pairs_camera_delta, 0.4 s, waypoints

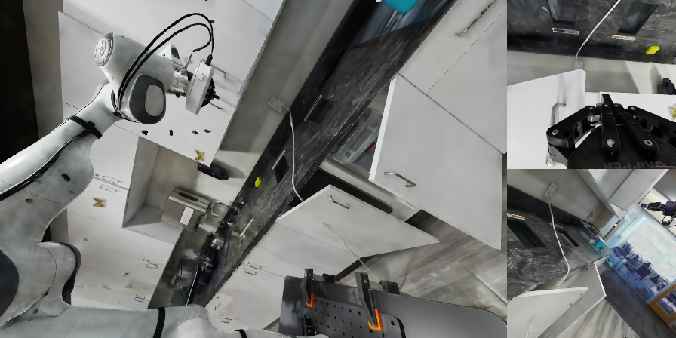R -148 -285 624, 45 -13 88, -45 82 35, 0. Camera 406, -89 -42 -21

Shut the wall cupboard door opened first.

position x=+57 y=-41 z=-25 rotation rx=-1.1 ry=-3.5 rz=-0.9 grip=-1
